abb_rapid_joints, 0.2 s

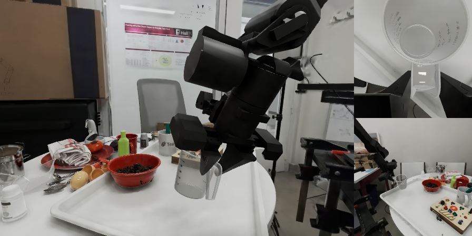R joints 37 110 65 -31 22 85, 342 178 151, 40 -16 -90, -73 -65 -21, 22. Camera 274 489 301, 39 -90 -18, -92 -40 1
MoveAbsJ [37.0,109.6,64.9,-31.2,21.7,85.3], vmax, fine, tool0;
g_MoveTo 21.7;

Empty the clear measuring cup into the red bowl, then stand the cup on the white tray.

MoveAbsJ [41.4,116.2,67.0,-35.4,24.1,77.2], vmax, fine, tool0;
g_MoveTo 0.0;
